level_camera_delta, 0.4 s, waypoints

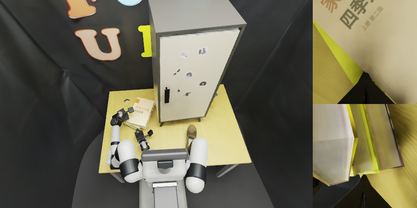R -195 1299 613, -37 34 87, 13 94 -31, 0. L -278 1243 716, 30 87 40, 42 26 -87, 0. Camera 1364, -2 83 56, 100 3 0

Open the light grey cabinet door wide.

R503491466500500499500 L491479491500500500500
